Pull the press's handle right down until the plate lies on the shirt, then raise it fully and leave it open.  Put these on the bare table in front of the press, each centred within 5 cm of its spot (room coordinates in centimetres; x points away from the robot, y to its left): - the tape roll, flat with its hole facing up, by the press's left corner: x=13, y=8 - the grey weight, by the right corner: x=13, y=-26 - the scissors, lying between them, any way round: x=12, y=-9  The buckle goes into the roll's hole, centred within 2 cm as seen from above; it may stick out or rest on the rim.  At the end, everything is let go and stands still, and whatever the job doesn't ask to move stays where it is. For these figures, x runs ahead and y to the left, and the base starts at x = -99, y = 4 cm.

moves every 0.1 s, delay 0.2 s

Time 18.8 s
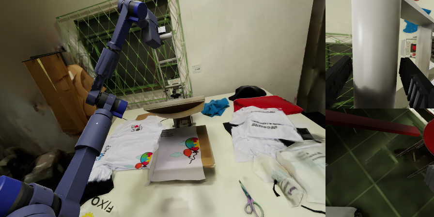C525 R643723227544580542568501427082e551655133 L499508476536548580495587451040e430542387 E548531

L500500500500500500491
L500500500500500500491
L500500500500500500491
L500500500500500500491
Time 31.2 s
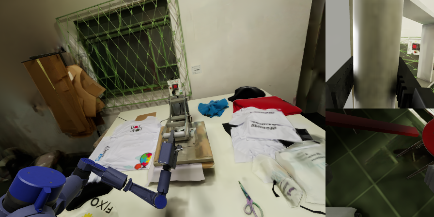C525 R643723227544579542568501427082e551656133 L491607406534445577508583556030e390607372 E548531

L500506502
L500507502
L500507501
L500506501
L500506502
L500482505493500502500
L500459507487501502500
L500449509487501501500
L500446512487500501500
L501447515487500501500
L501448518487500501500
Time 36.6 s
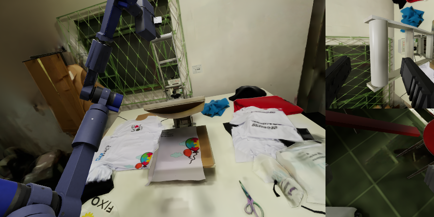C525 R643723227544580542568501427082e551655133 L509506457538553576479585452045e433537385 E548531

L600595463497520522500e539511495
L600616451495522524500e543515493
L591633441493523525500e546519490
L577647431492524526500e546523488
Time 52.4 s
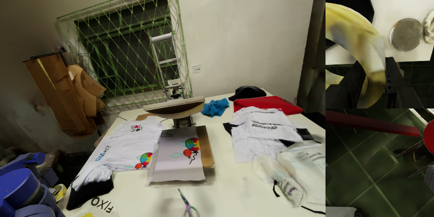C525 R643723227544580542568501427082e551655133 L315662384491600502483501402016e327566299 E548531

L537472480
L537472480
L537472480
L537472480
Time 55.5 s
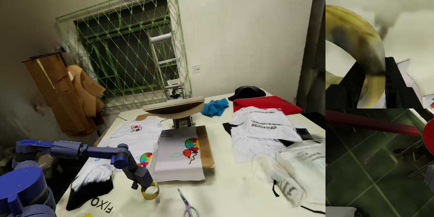C525 R643723227544580542568501427082e551655133 L437677392507599508416501554016e356570364 E548531

L500511500
L500513500
L500513500
L500513499
L500513499
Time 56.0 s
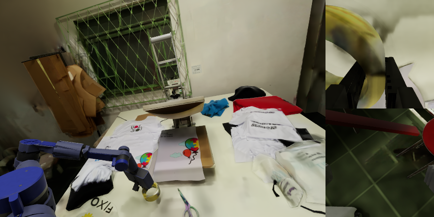C525 R643723227544580542568501427082e551655133 L437682392507599508416501554016e358570365 E548531

L500513500
L500513500
L500513499
L500512499
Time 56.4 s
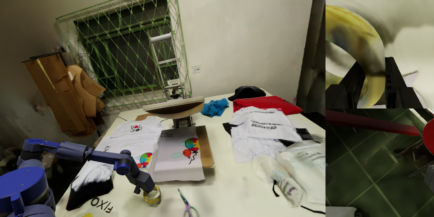C525 R643723227544580542568501427082e551655133 L438688392507599508416501554016e360572367 E548531

L500507500500500501521
L500502500500500500521
L500500500500500500514
hold
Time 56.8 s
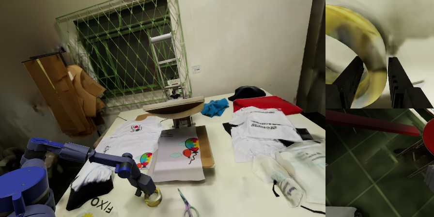C525 R643723227544580542568501427082e551655133 L438691392506599508416501555035e361572368 E548531

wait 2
L500487500
L499474500
L491468497500500500536
L481465493500500500536
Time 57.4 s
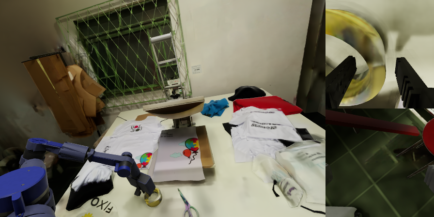C525 R643723227544580542568501427082e551655133 L436684391506600507416501555043e357570364 E548531

L472469490500499500522
L465474488501499500506
L463476486
L463476486
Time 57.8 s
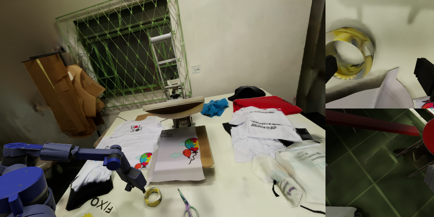C525 R643723227544580542568501427082e551655133 L426672388506599508416500555071e347566353 E548531

L463476486
L463476486
L479486492
L495497498
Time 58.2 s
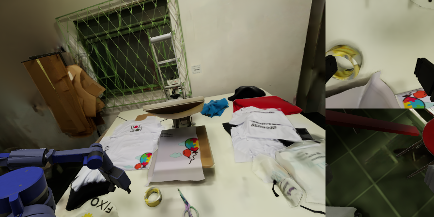C525 R643723227544580542568501427082e551655133 L410661382506599509416500555072e336561337 E548531

hold
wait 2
L489502504499495500500e498500495
L459506513498480501500e493499481
L420510520497461501500e487498464
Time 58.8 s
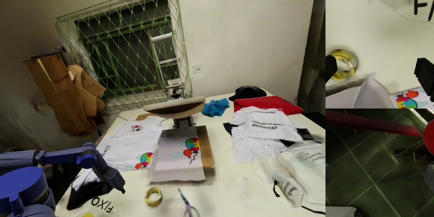C525 R643723227544580542568501427082e551655133 L405661383505600508412500548072e333559328 E548531

L388514514497447501500e485499449
L366516497497438501500e486502438
L360518474497434499500e490506434
L368519452498436498500e495508435
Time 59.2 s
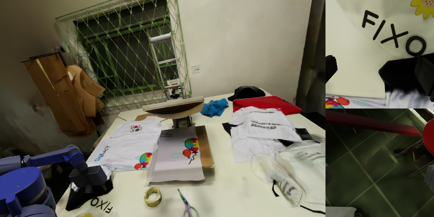C525 R643723227544580542568501427082e551655133 L362667387499600505402500479072e329560312 E548531

L388518439498443498500e499510441
L418516441499456498500e502510454
L454511461500474498500e502506472
L484504485500491499500e501502490
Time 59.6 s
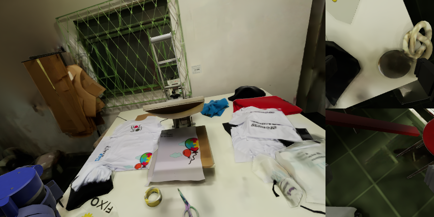C525 R643723227544580542568501427082e551655133 L313674365499600501452500412072e327562290 E548531

L498501497
hold
hold
hold
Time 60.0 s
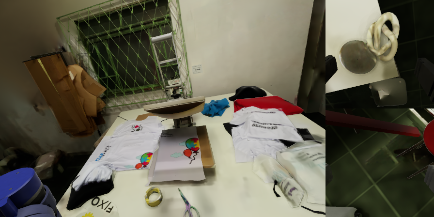C525 R643723227544580542568501427082e551655133 L309676360500600500460501408072e327565285 E548531

hold
L500514499500502500500e500507503
L500541494500507500500e500520506
L501545492500509500500e500522506
L502522497500504500500e501511503
L501504500
hold
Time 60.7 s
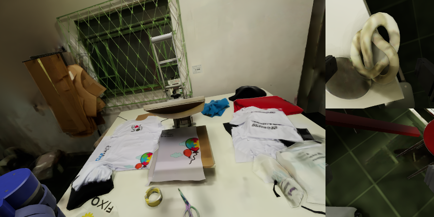C525 R643723227544580542568501427082e551655133 L310690358501600500452501412072e327570286 E548531

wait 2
L500504501
L500507502
L500508502
L500508501
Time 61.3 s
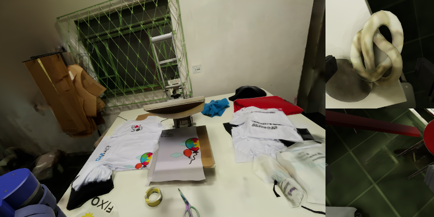C525 R643723227544580542568501427082e551655133 L310691359500600501452501412072e327571287 E548531

L500504500500500500460
L500501500500500500460
L500500500500501500460
L500500500500501500460
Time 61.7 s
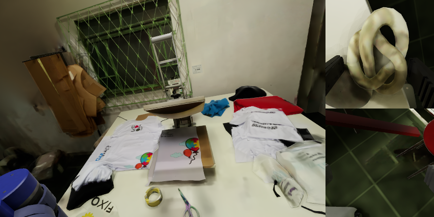C525 R643723227544580542568501427082e551655133 L310693359500600501452501412054e327572287 E548531

L500500500500500500460
L500500500500500500460
L501487501
L502474501
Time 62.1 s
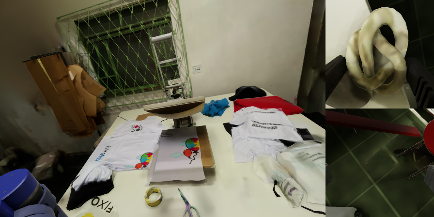C525 R643723227544580542568501427082e551655133 L310692359501600501451501413053e327571287 E548531

L518470505
L533469509
L538469511
L539471511
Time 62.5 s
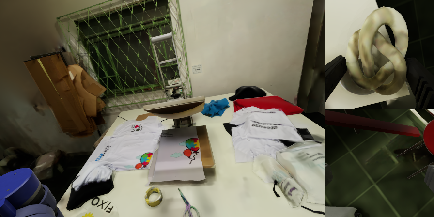C525 R643723227544580542568501427082e551655133 L320679362501600501452501412053e327565286 E548531

L540472511
L540472512
L541472512
L541473512
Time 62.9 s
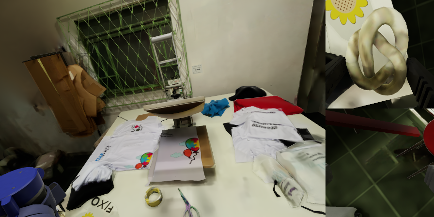C525 R643723227544580542568501427082e551655133 L338667367501600501452501412053e327558288 E548531

L523485506
L505497501
hold
hold
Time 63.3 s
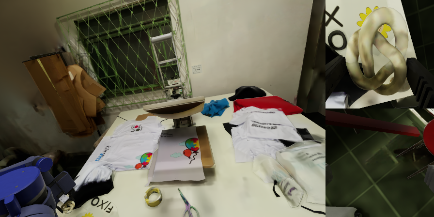C525 R643723227544580542568501427082e551655133 L346661370501600501451502413053e327556291 E548531

hold
L504502502e500501506
L517506510499502500490e499504519
L535511520498505499490e499509536
L552516527498507499490e502513552
L567518531498509499490e507515564
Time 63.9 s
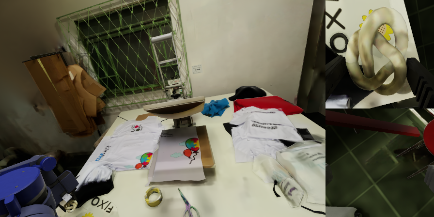C525 R643723227544580542568501427082e551655133 L356665375501600499448500414053e328559303 E548531

L579518531498511499490e514517573
L587517527499511500490e522517577
L593514523500512500490e531516579
L595511516500513500490e539514577
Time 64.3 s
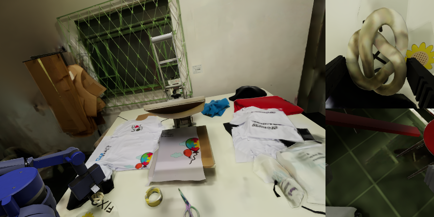C525 R643723227544580542568501427082e551655133 L391672387502600497437498422053e336565332 E548531

L592508509501512500490e545512571
L585505502502511500490e548508561
L575503497502511500490e547505552
L561501494502509500490e542504540
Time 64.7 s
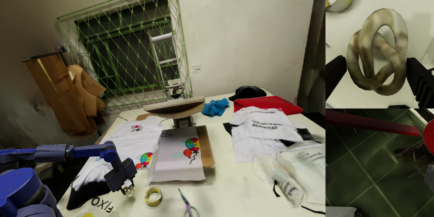C525 R643723227544580542568501427082e551655133 L424675390501600498427499432053e350569356 E548531

L543502492501506501490e532503528
L526499497501504500490e520500516
L511499500e507499506
L502500500
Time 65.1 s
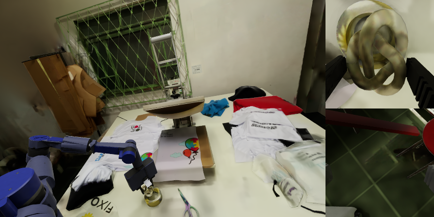C525 R643723226544580542568501427082e551655133 L444676388501600500420500439053e363571370 E548531

hold
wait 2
L500505499
L500511498
L500514498
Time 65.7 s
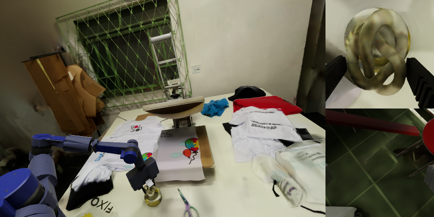C525 R643723227544580542568501427082e551655133 L445677388501600500420501440053e365571372 E548531

L500514499
L499513500
L499513500
L499508500500500500515
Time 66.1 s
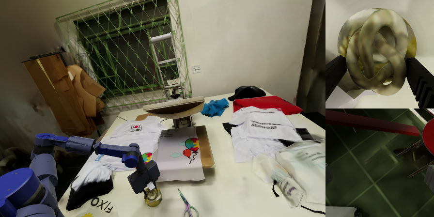C525 R643723227544580542568501427082e551655133 L445682387501600500420501440053e367571372 E548531

L500502499500500500515
L500500500500500500511
hold
hold
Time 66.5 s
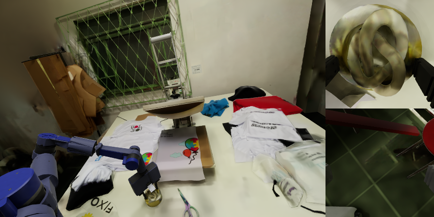C525 R643723227544580542568501427082e551655133 L445684387501600500420501439067e367571373 E548531

hold
L499488499
L498475499
L481468496500500500514
L464466492500500500514
L456468490500499500505
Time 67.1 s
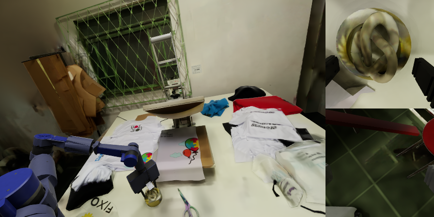C525 R643723226544580542568501427082e551655133 L441676386500600500420500440076e361571367 E548531

L454470489
L454470488
L455471489
L474484494
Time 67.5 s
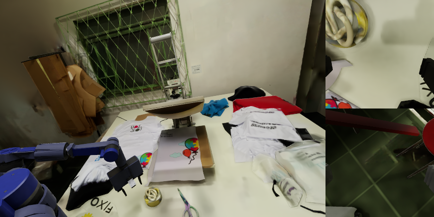C525 R643723227544580542568501427082e551655133 L419660381500600500420500440081e344570349 E548531

L493497499
hold
hold
hold
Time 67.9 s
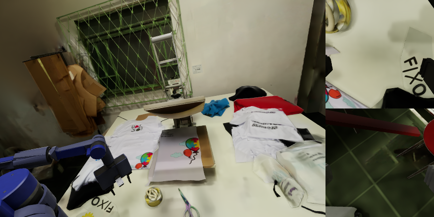C525 R643723227544580542568501427082e551655133 L415657380500600500420500440081e338570340 E548531

L495500504500498500500e498500497
L478502517501491500500e494502488
L455505530502482500500e489504476
L432508536502474500500e486506466
L409511534501468500500e485509458
L391513523501464500500e486512452
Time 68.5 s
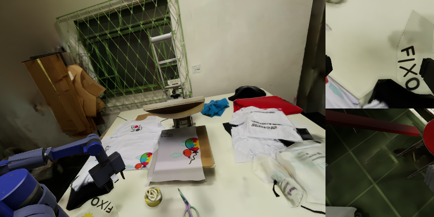C525 R643723227544580542568501427082e551655133 L397659392500600502438502422081e334572331 E548531

L380516506501462500500e488514447
L376521485500462499500e492516446
L382524466500464498500e495517447
L395525452499467499500e499517452
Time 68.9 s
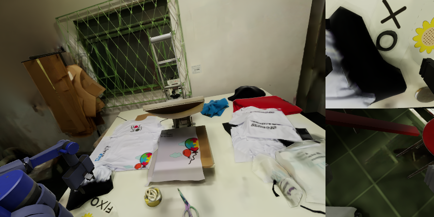C525 R643723227544580542568501427082e551655133 L340668394499600503496503400081e329578308 E548531

L416524447498472499500e502515461
L440520453499479499500e503511470
L466512469499488499500e502507482
L488504488499496500500e501503494
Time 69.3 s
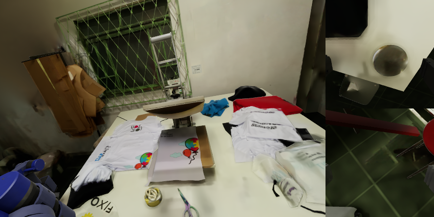C525 R643723227544580542568501427082e551655133 L308676376500600501531501405081e329583295 E548531

L498501498
hold
hold
hold
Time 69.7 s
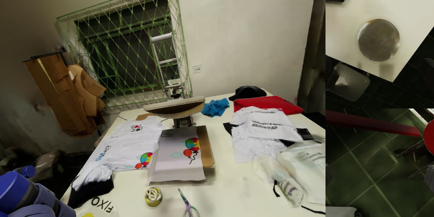C525 R643723227544580542568501427082e551655133 L305677373500600501535501406081e330586292 E548531

L500516500e502507502
L501546500e505521508
L503551500e506523509
L503525501e503511504
L501504501
hold
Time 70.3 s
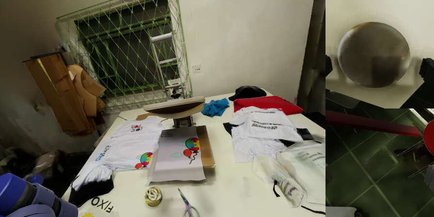C525 R643723227544580542568501427082e551655133 L307693373500600500534500406081e331591294 E548531

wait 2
L499500500
L499500502
hold
L500502501
L500503500
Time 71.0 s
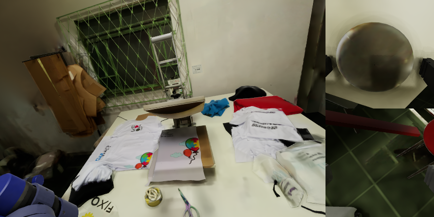C525 R643723227544580542568501427082e551655133 L306693373500600500535500406081e331592295 E548531

L500502500
L500502500
L499502500
L500503500
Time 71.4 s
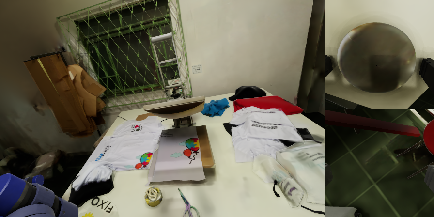C525 R643723227544580542568501427082e551655133 L306694373500600500535500406081e331592295 E548531

L500503500
hold
L500502501
L500503501
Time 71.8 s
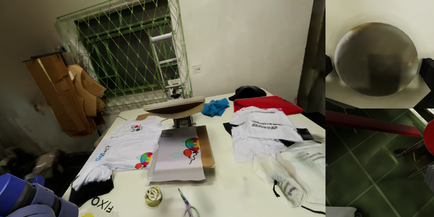C525 R643723227544580542568501427082e551655133 L306695373500600500535500406081e331592295 E548531

L500502500
L500500500
hold
L500500500
L500499500
